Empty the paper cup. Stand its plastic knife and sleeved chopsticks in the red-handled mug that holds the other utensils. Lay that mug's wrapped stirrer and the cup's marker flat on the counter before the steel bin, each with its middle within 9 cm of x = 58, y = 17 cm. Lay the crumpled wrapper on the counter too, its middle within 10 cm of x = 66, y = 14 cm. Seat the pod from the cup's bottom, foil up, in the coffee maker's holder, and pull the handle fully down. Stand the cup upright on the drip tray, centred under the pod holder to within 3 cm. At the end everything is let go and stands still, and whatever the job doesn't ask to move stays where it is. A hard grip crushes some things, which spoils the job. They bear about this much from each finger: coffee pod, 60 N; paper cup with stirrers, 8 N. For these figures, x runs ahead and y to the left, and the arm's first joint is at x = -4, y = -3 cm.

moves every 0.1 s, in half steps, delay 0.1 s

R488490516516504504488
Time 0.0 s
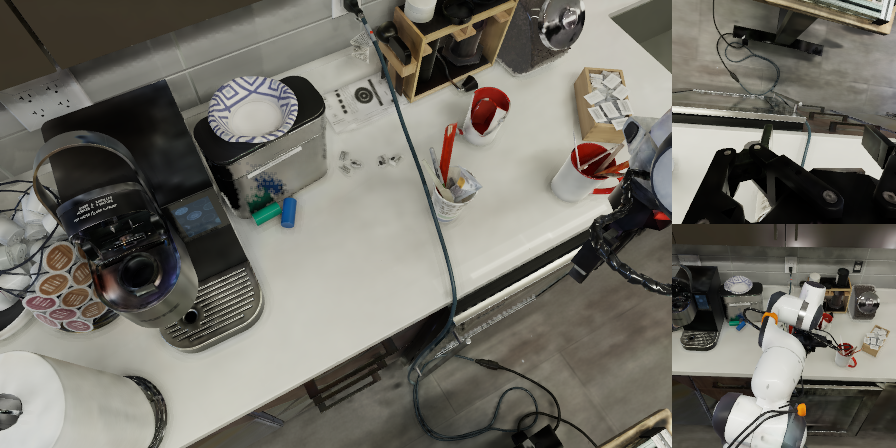C564 R589659311494597475419480444088e617582210

R478478534529508510488
R469468547543512513491
R462460543548514516500
R458456538552514518500
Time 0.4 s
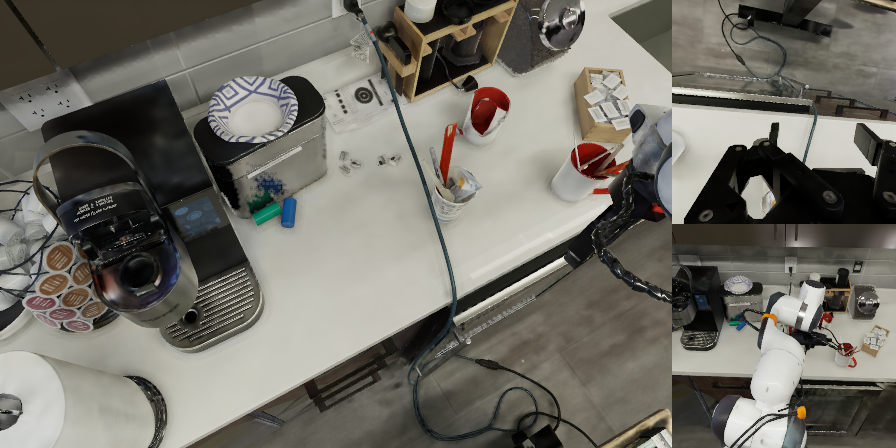C564 R586657317491599487418485444076e618582208

R457458535553514521500
R459460536553516521500
R459462536553516521500
R460462537551516520500
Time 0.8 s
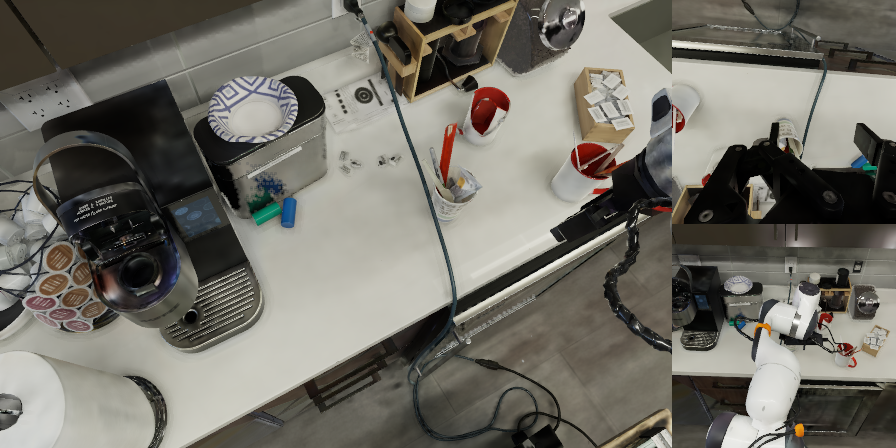C564 R581651325484598510416492446076e621584200

R460462537551516520500
R463460536551514520500
R465460537552514518500
R478472522536512514500
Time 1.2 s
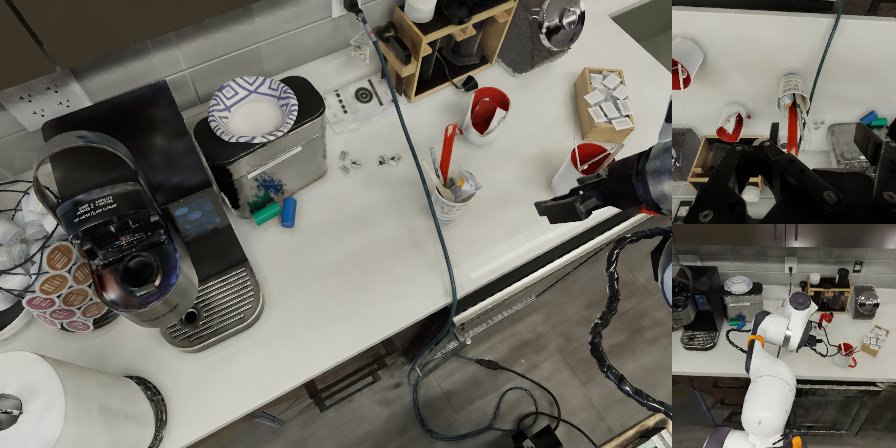C564 R574644334476589539413499450076e623586193

R490484506522508510500
R500492496510506506500
R505492496507504504500
R505494496505504503500
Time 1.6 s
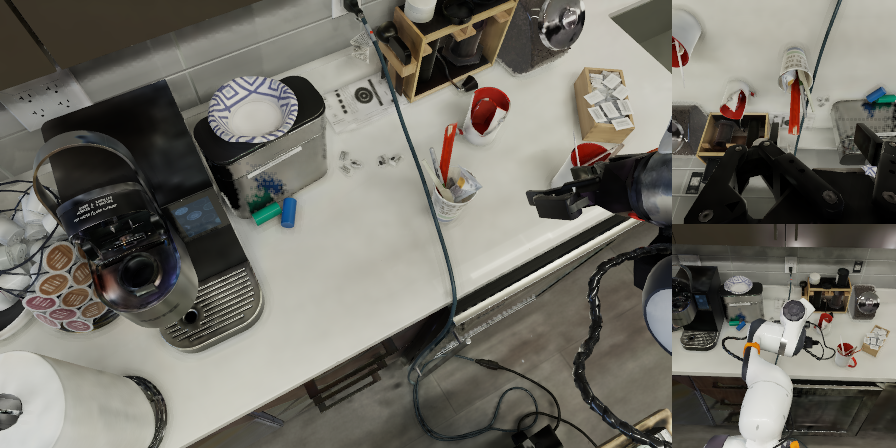C564 R572643336474583549412500453076e624587190

R503494495
R503496495
R500496496
hold
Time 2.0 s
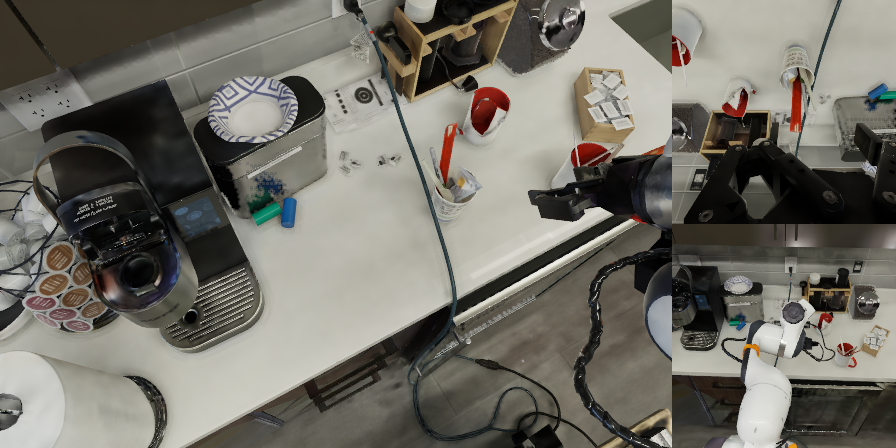C564 R573642335474582551411500454076e624587188

hold
hold
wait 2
R517516523496494495495
R532530544491488492495
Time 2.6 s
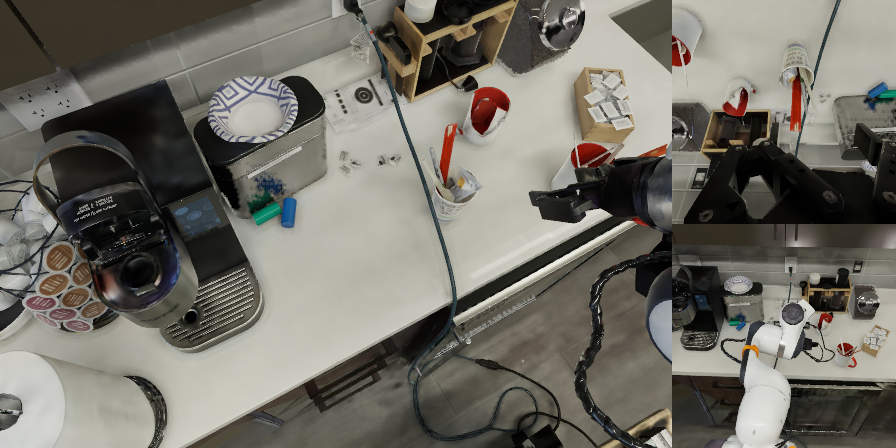C564 R573642335474581552411500454076e624587188

R548542562486482488500
R540536560485482489500
R536536567484480488494
R533536572482478487494
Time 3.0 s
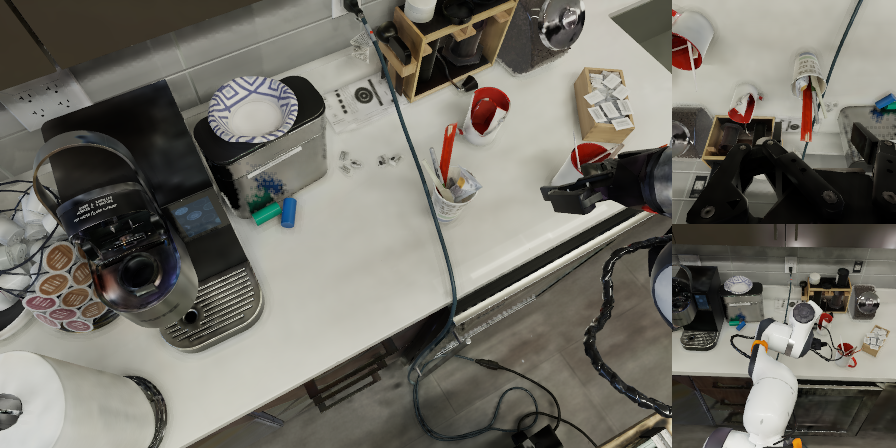C564 R580647340475584548413502451070e623585194

R539540577481476485500
R529532565484480488500
R532534569485478487495
R534536570483476486495
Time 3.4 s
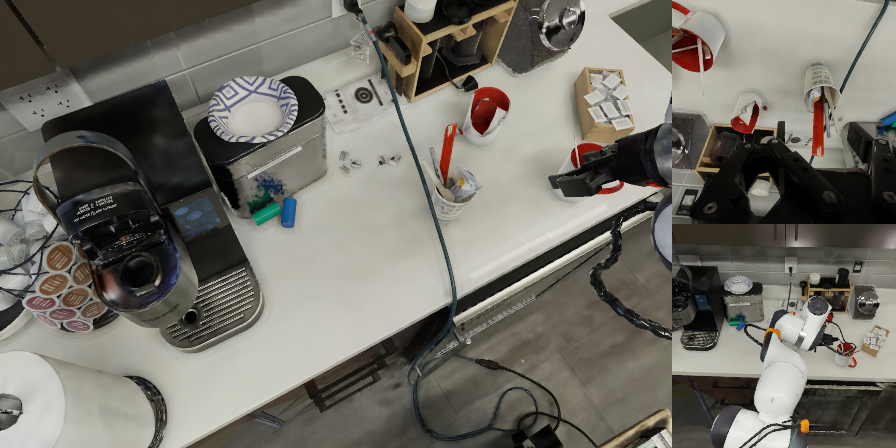C564 R586652348476588540417503444064e621583205

R541540577481474485500
R534532566484480488500
R535534571485480487495
R536538574483478486495
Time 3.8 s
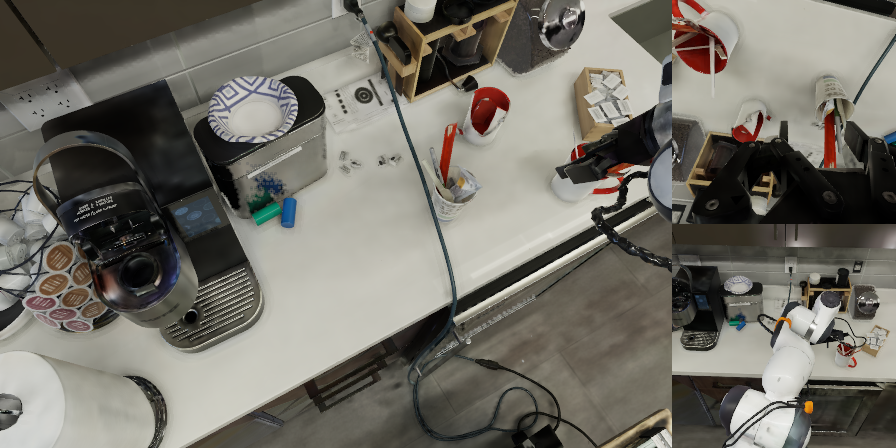C564 R592658356477592533422503437059e617582216

R542540579481474485500
R533532567485480487500
R537534572486480485494
R539536573484478484494
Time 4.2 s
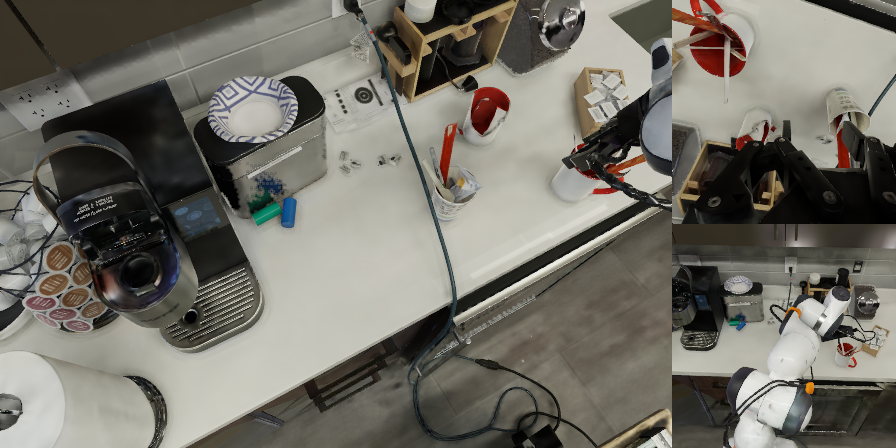C564 R598663364480595525428503431054e612583229

R548540578482474483500
R540532567485480487500
R544534571486480485490
R545536574484478484490
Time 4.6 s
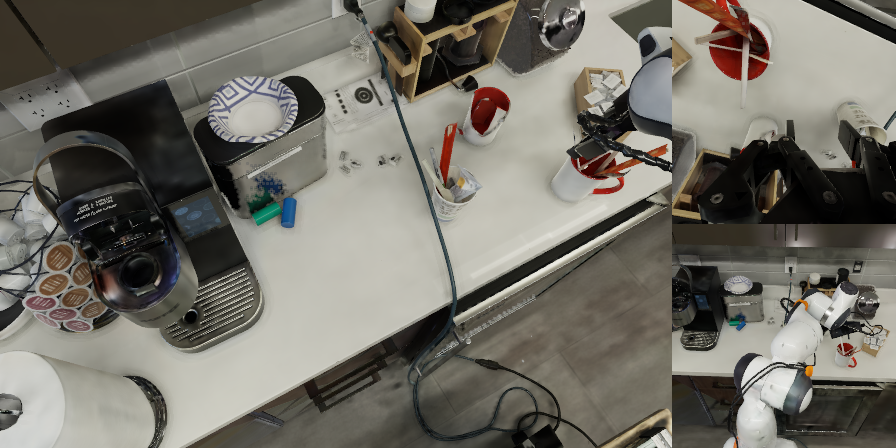C564 R603669372483597518434502425047e607586241

R549538576484476484492
R542532568485480487500
R538530563486482488500
R532524557486482488500
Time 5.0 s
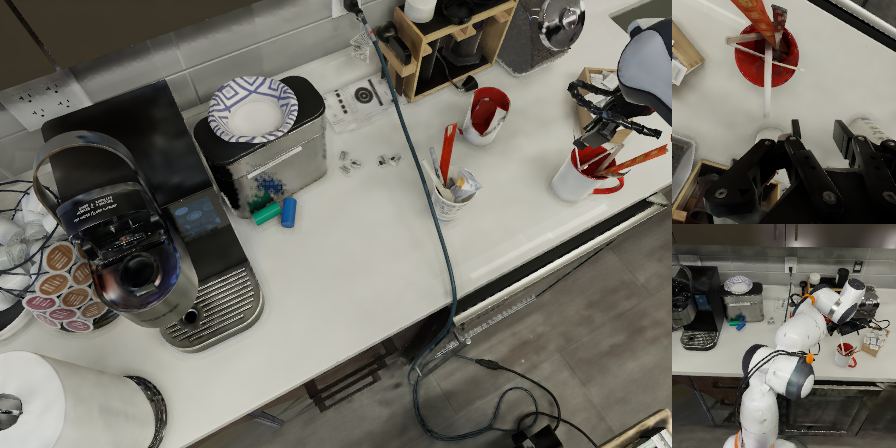C564 R610674380487599511439501420038e604592253

R527518550488482489500
R523514545490484490500
R517512539492486491500
R513510533492488493500
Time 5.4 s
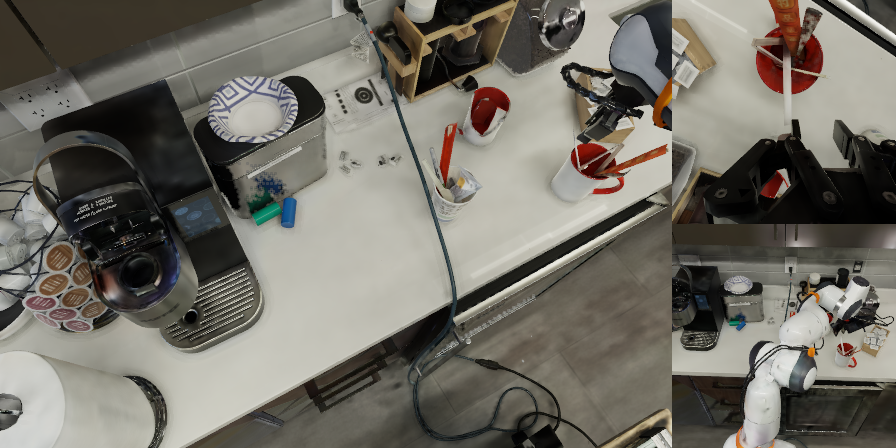C564 R614677385490599506444500417038e602598262

R511508529492488493500
R508508526494490494500
R509506524494490494500
R506508522494490494500
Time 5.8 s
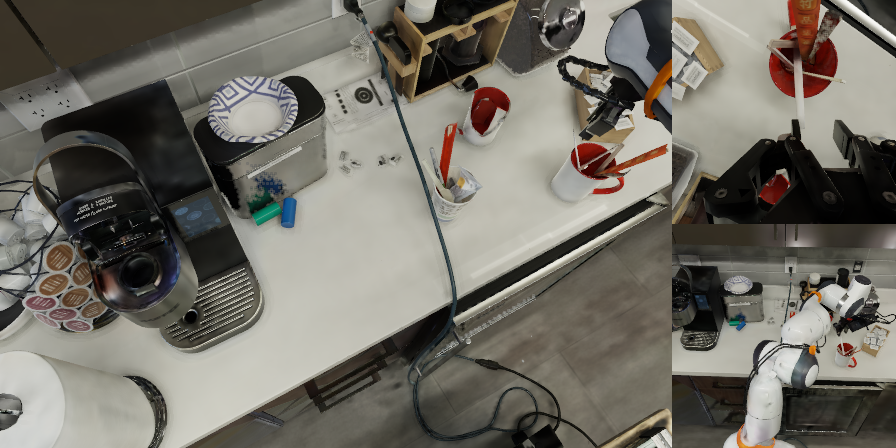C564 R616679388492600505446500416038e602601267

R503504518493490496500
R499502513495492497500
R498500512495492497500
R495498509497492498500
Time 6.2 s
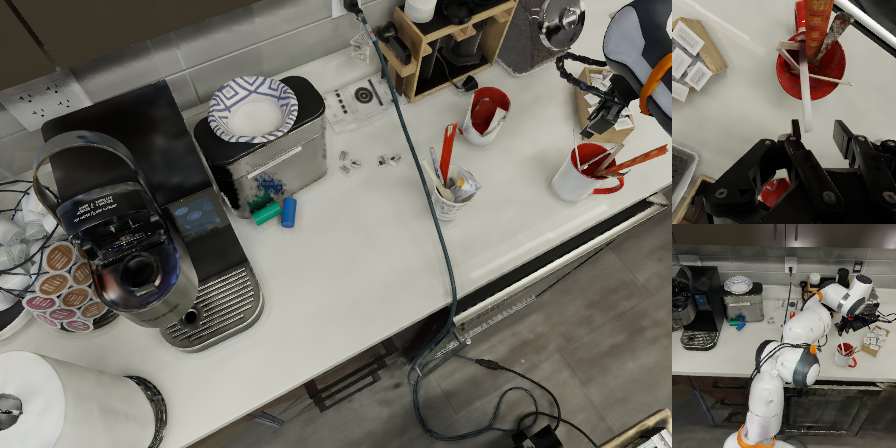C564 R618680390493600503447499415038e602603269

R494496506497492498500
R494496506497494498500
R497498505497496498500
R499500506
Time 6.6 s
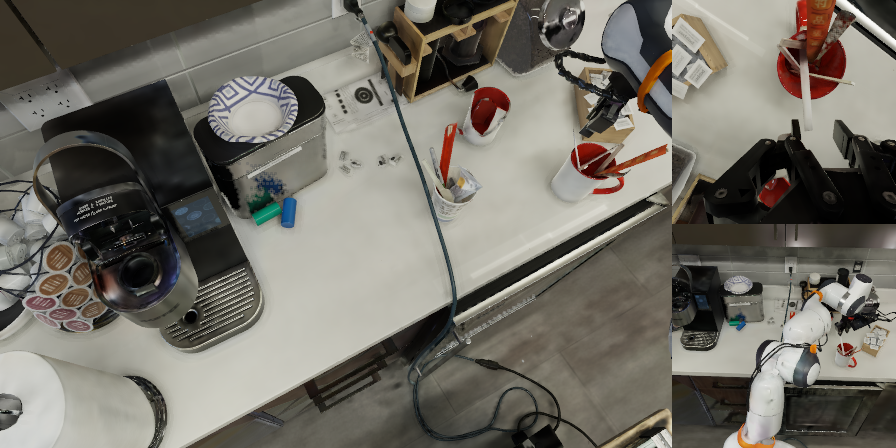C564 R617680390494600502449499414038e602604270

R500500504
hold
hold
hold
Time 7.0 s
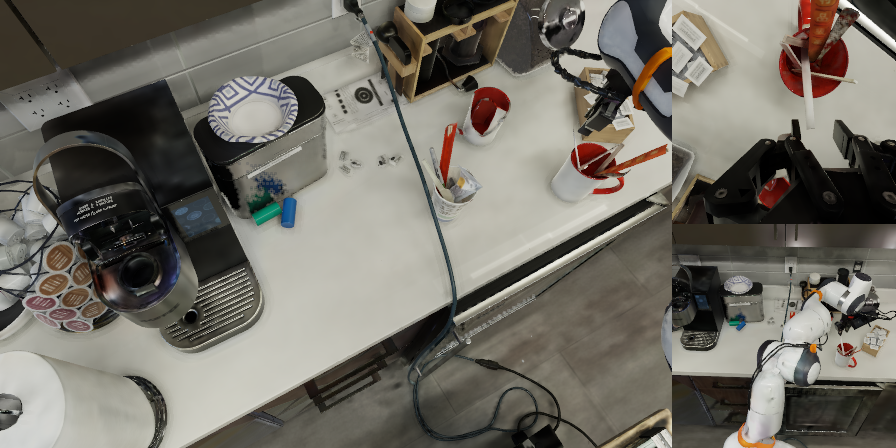C564 R617680391494600501449498414038e602606272

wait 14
R500522496497502501500
R502540497496502502500
R502552497495504504500
R502556501
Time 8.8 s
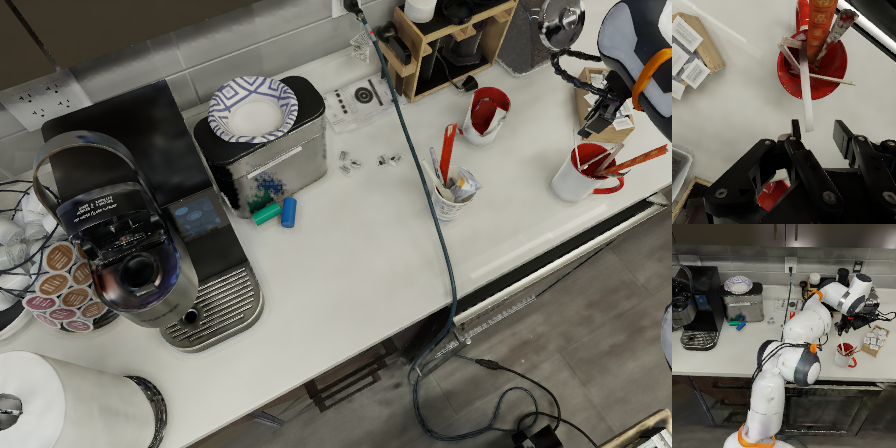C564 R617682390494600500449497414038e602606272

R502552508
R501546514
R500536516
R499532518
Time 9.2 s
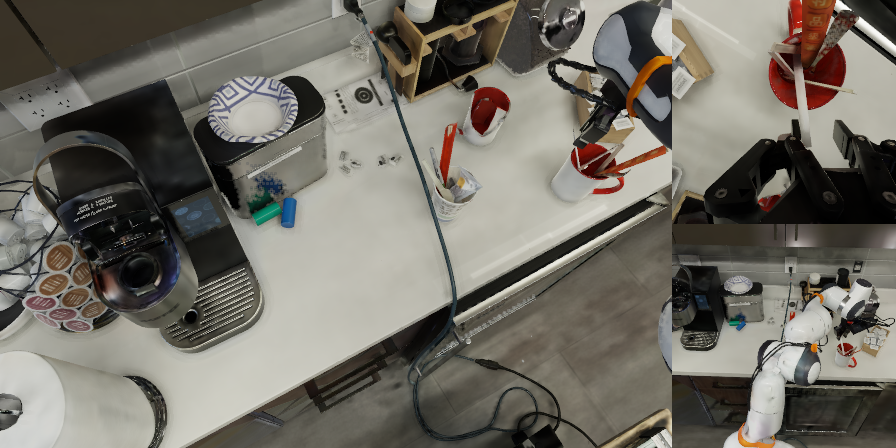C564 R617688388492600497448494415038e602607272

R499530518
R497530517
R497532517
R497534517
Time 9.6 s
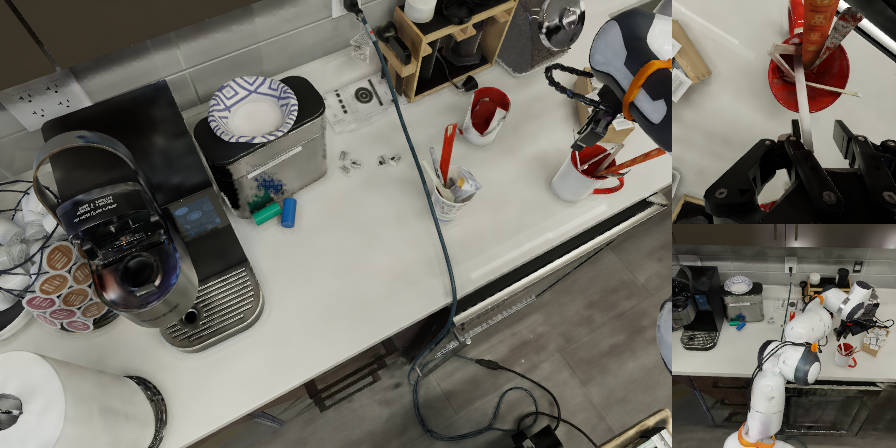C564 R617690388492600497447494415038e602607273

R497530517
R499524518
R499518518
R499514518
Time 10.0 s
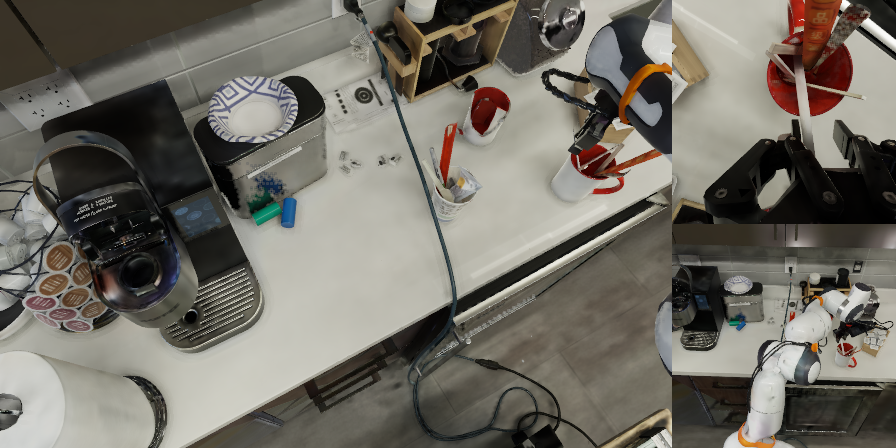C564 R617692388492600497447493415038e601607273

R499514518
R499514518
R498514515
R500510512
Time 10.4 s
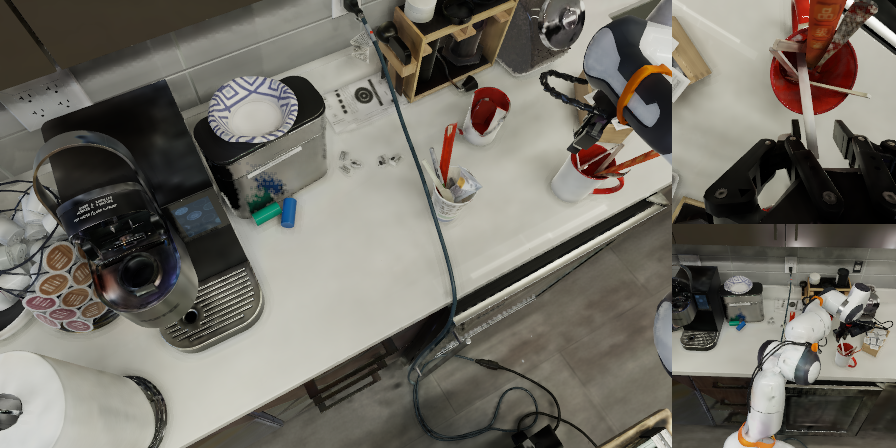C564 R617693389492600498447494415038e601607273

R500506507
R502500504
R502496504
R502494501
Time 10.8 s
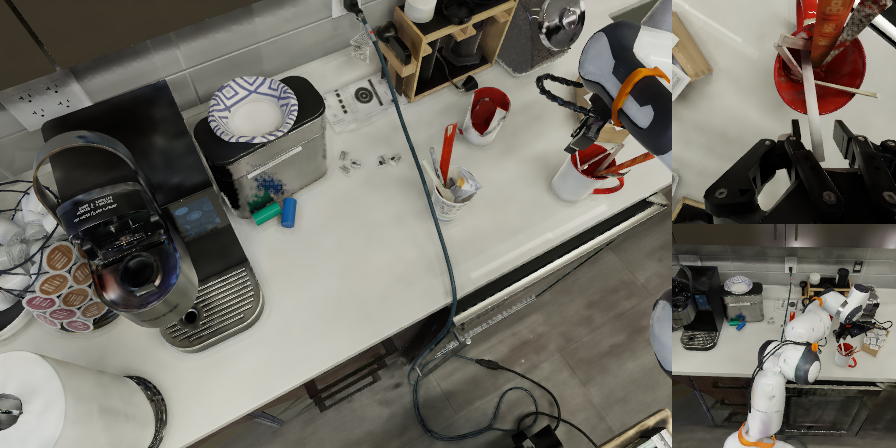C564 R617695390493600499448495415038e601608274

R501494503
R499496502
R497496501
hold
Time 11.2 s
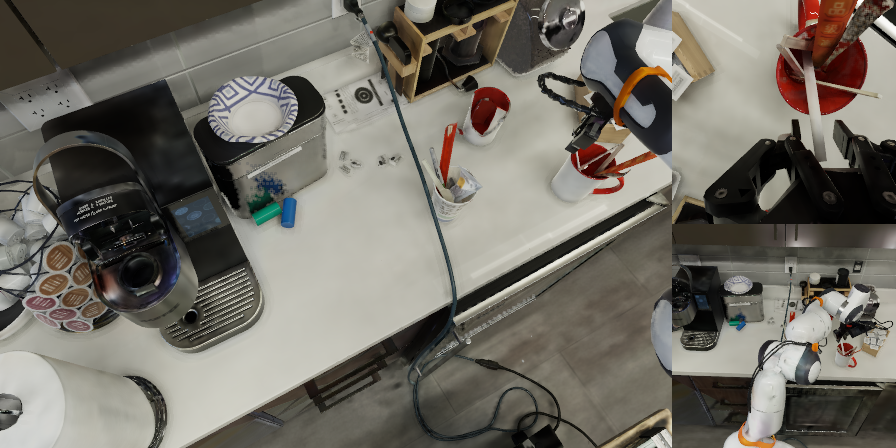C564 R617694391493600500448496415038e601608274

hold
hold
hold
R502500497498500499462
R502500497498500499462
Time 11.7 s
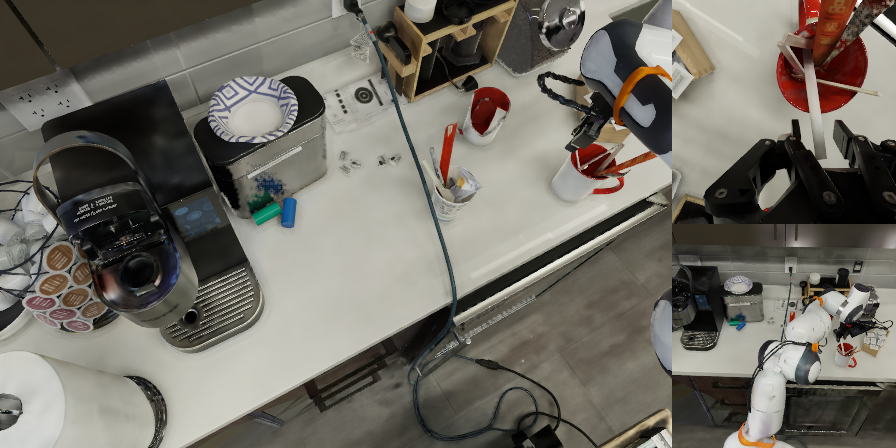C564 R617694391493600500448496415037e601608274

R502500497498500499465
R502500497498500499474
R501500498498500499483
R501500498498500499491
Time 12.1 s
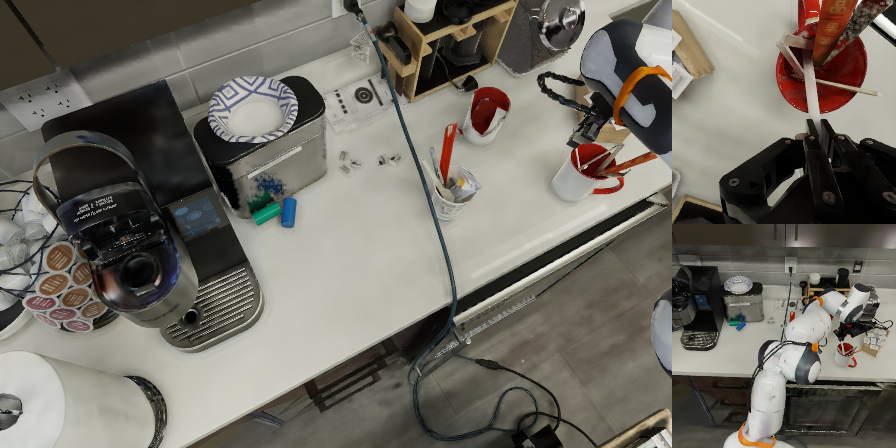C564 R616694391493600499448496415010e601608274

R501500498498500499491
R501500498498500499491
hold
hold
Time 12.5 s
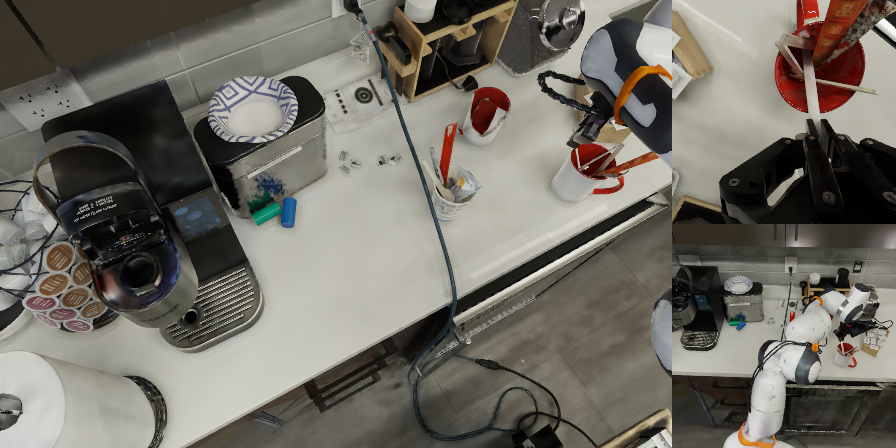C564 R616694391492600499448495415010e601608274

hold
hold
R498488503
R494474506
R487452511
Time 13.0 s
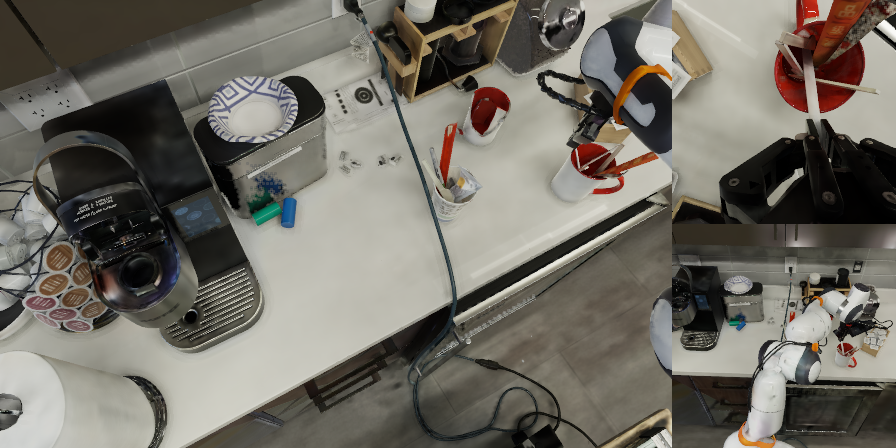C564 R616693391492600498448495414010e601609274

R481434517
R480414519503502502491
R482402520508502507491
R488394516513502514491
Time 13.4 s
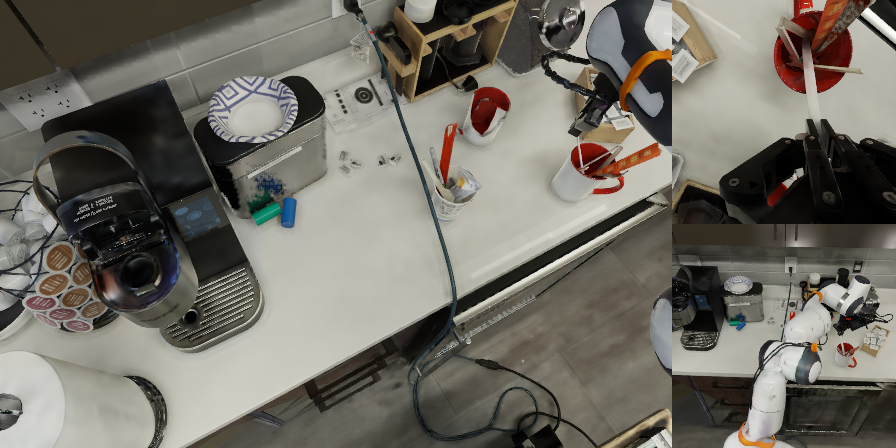C564 R614686392492600498449494414010e602609274

R491388508516502521491
R490380501517502526491
R489376496520502530491
R486408492514500524491
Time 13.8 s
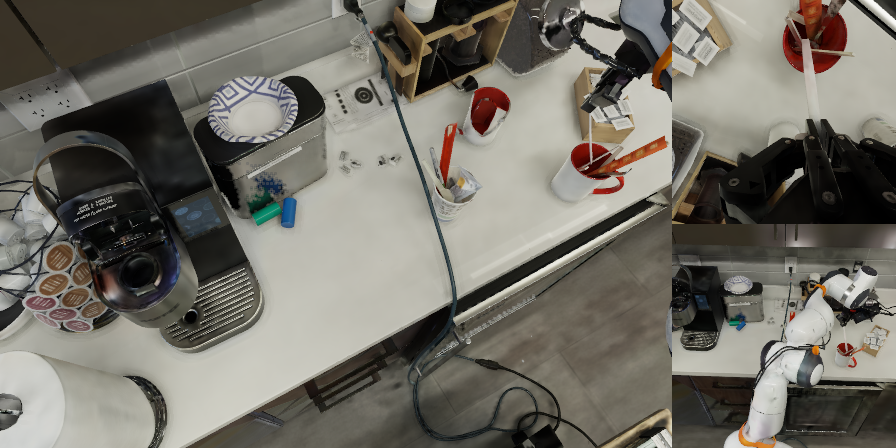C564 R614669395485599506448497415010e604606273

R485444489509498517491
R484476491505496512491
R482494495502496508491
R484500496502496508491
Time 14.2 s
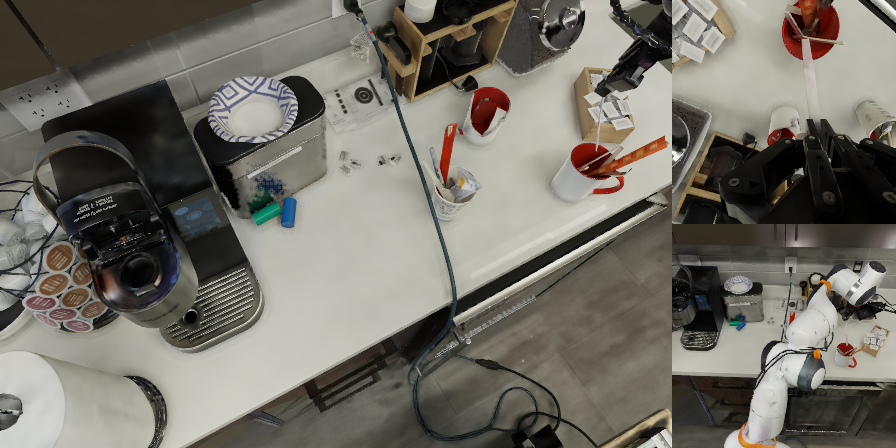C564 R614660395479597510447498415010e607604270

R486500497503498506491
R491500495501498505491
R496498495
R498496496
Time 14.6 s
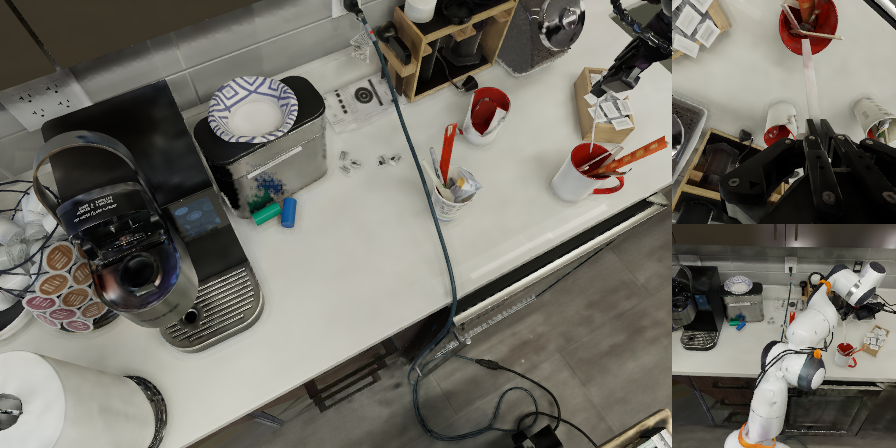C564 R612660395477597510449497414010e607603270

R499494497
R499496497
hold
hold
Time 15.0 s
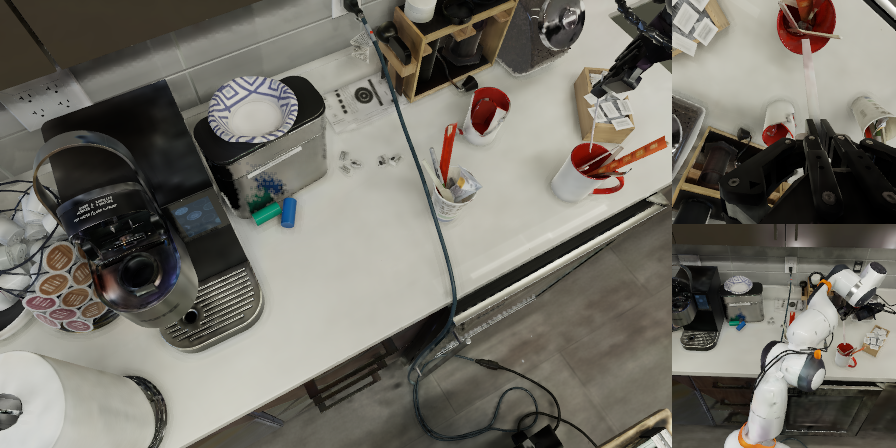C564 R612660394476597510449496414010e607603269

hold
R500502504
R501502503
hold
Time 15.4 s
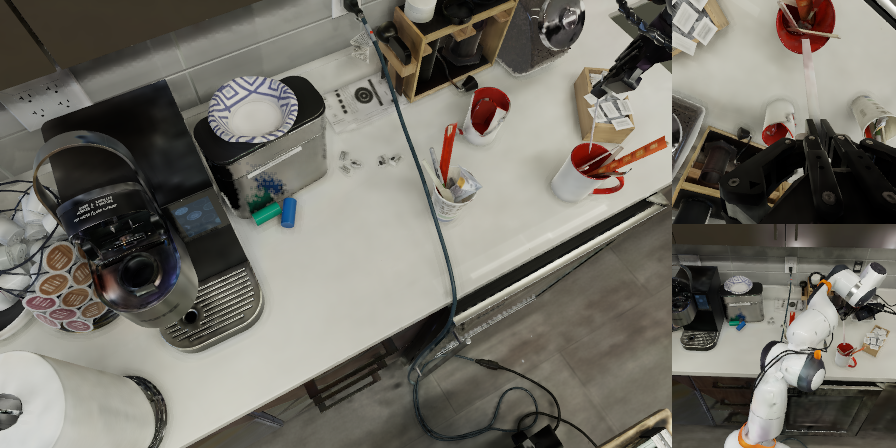C564 R612659394476596510449496414010e607603269

hold
hold
R477496484504490493491
R454490467508480486491
R442488456507476483491
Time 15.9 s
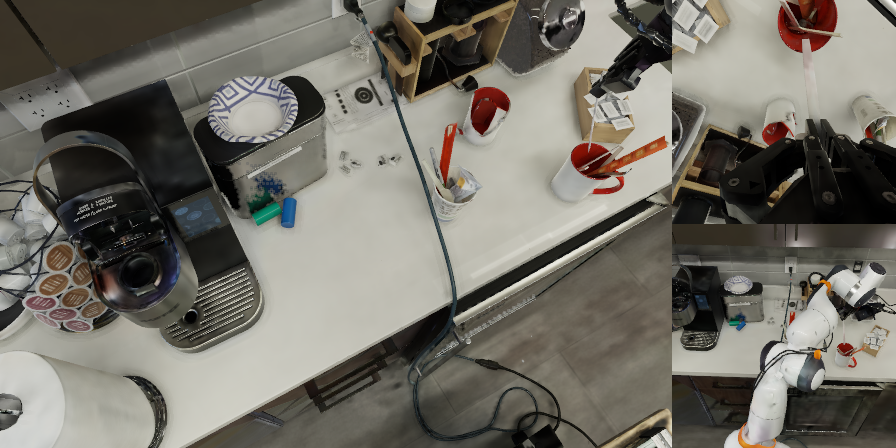C564 R612660394476596511449497414010e607602269

R432484442509474480491
R430482432509470480491
R443486435509472480491
R440488431509472480491
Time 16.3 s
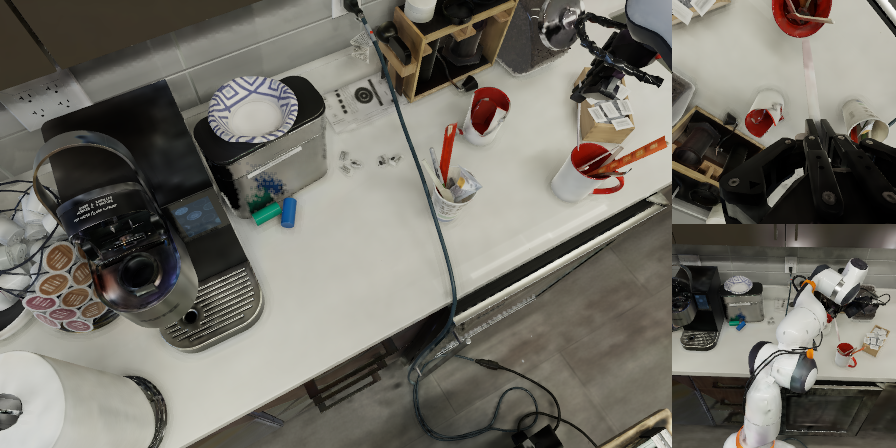C564 R600657389483598514463507407010e603596259

R441490430509472480491
R447492435508474482491
R445494434511472481491
R444498436512470479491
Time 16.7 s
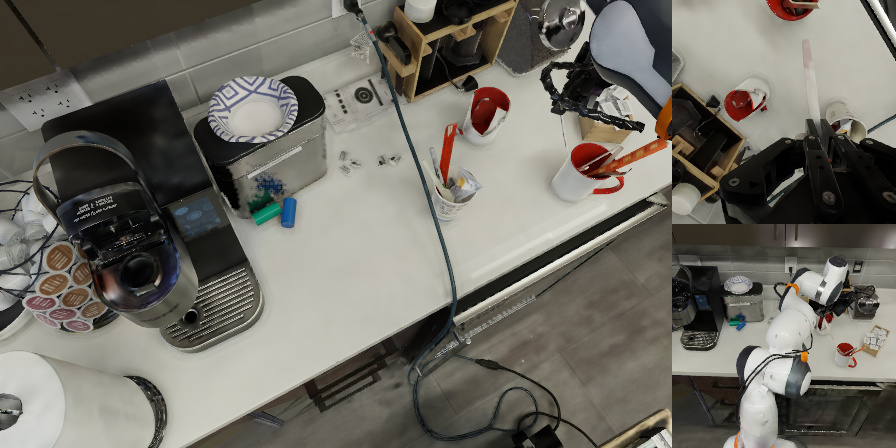C564 R590656381489598516475513404009e602590250

R450500442511472481491
R447504440511472481491
R445506439512472479491
R455508446511474481491
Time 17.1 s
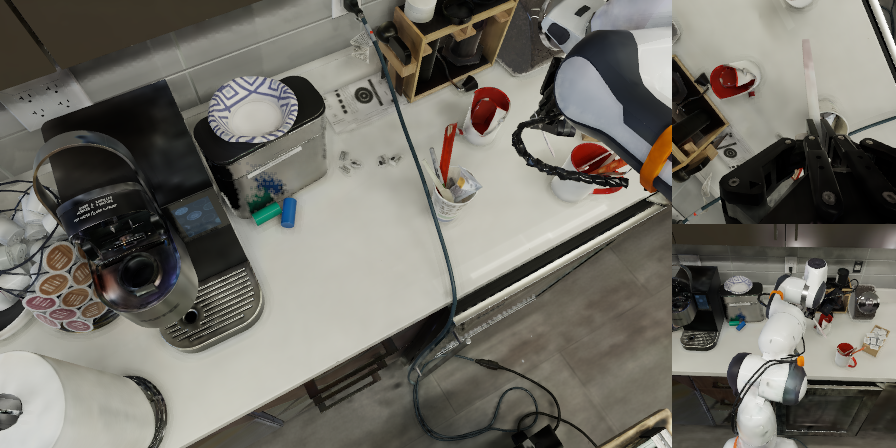C564 R579655374495598520492520402009e602586241

R451512444511474481491
R451514444512474479491
R457514450511478481491
R453518450511478481491
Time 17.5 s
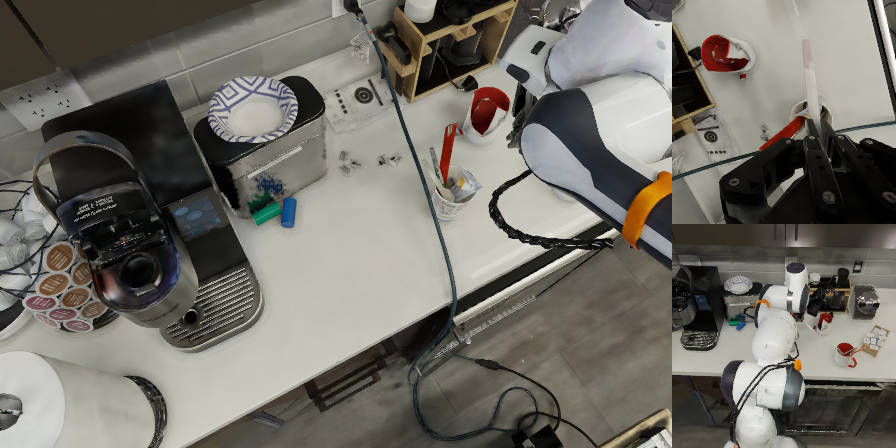C564 R569657366500597525509525404009e604584234

R450520451514478480491
R454520455513480482491
R451522453513478482491
R451522453513478482491
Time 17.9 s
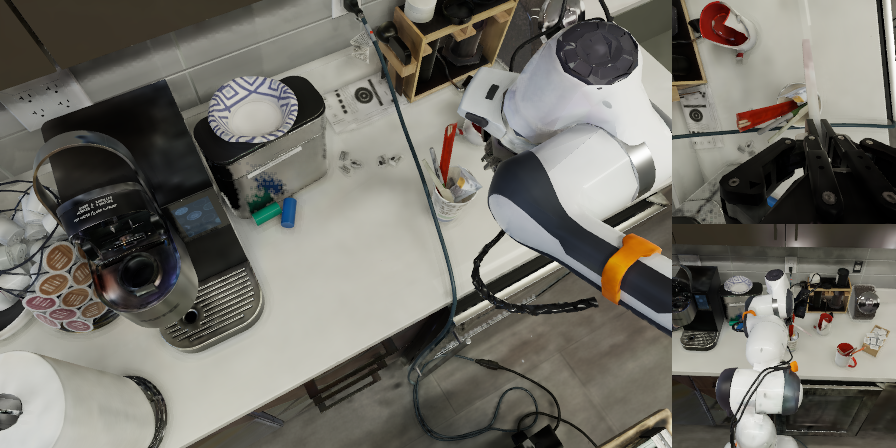C564 R558662357506595531528528408009e605583229

R455520458513480482491
R453522457513480482491
R449522457514478483491
R453520462514480483491
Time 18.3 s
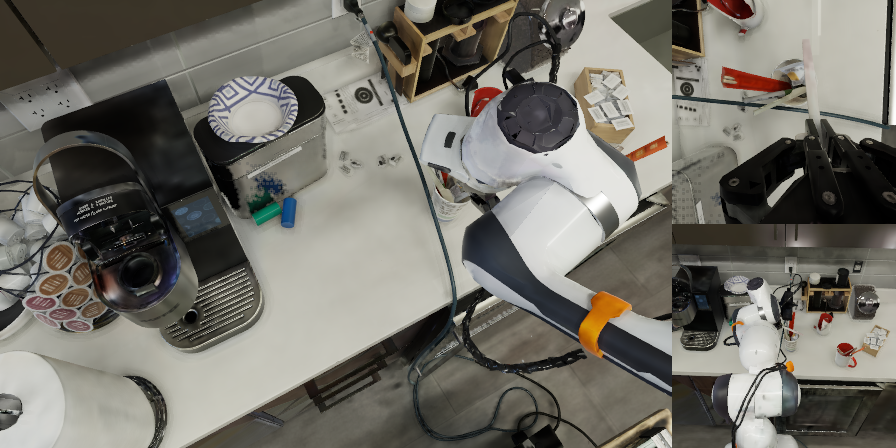C564 R548666349509593537544529415009e605582226

R451520461514480483491
R449520460514478483491
R454516464513480485491
R449518464514480483491
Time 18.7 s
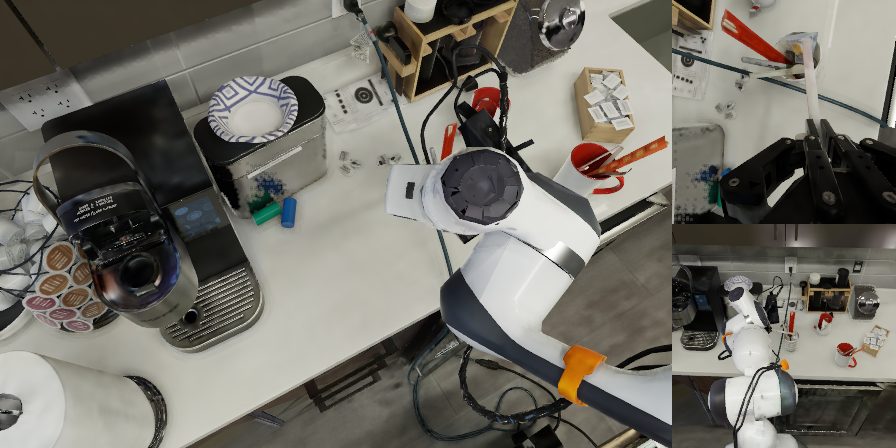C564 R538670341511589544559529424009e604582224

R446518465514478483491
R449518468514480483491
R446522469514480483491
R445526471514478483491
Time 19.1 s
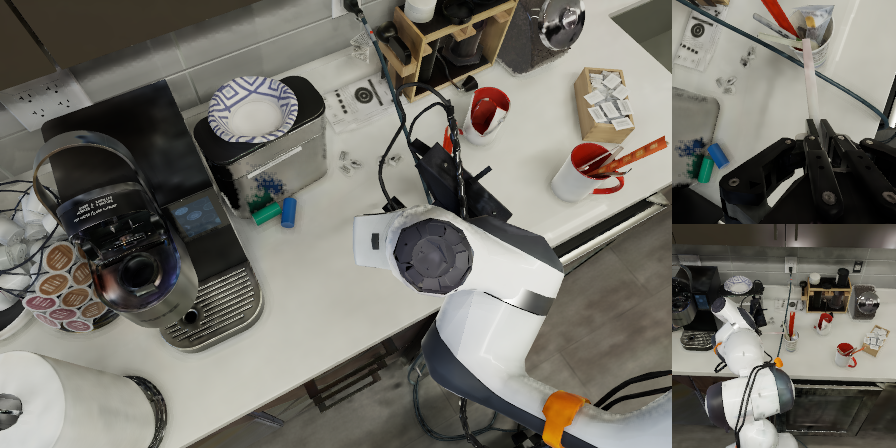C564 R528674333513586550572527436009e603582222

R448528477513480485491
R443534479513480485491
R440540480513480485491
R439542481512482486491
